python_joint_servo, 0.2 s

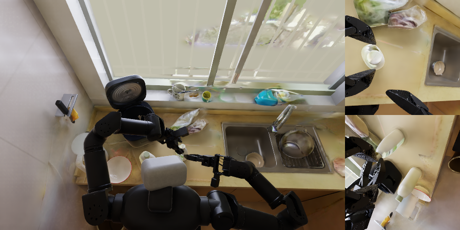R joints 38 -74 -25 -135 63 -37 3, 326 -128 213, 36 80 -48, -33 60 73, 58. L joints -113 17 -122 -103 103 32 0, 408 -99 149, 10 -49 -87, -98 -19 -1, 62. Camera -91 -36 1322, 53 1 -85, 3 -100 1
right.servo_j([0.660, -1.285, -0.436, -2.362, 1.098, -0.640, 0.055])
right.gripper.move(0.058)
left.servo_j([-1.978, 0.302, -2.131, -1.803, 1.796, 0.561, -0.001])
left.gripper.move(0.062)

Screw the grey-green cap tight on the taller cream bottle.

left.servo_j([-1.985, 0.304, -2.129, -1.809, 1.797, 0.563, -0.004])
